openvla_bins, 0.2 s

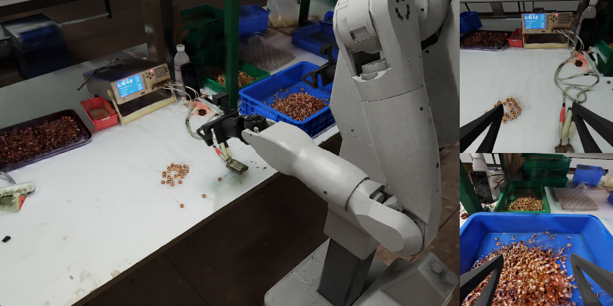R 316 -302 1489, -60 -13 79, 75 -44 50, 89. L -60 -84 1210, -64 -10 76, 73 -41 55, 89. Camera 858, 0 -79 -62

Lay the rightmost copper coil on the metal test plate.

128 128 128 128 128 128 253 128 130 128 125 131 131 139
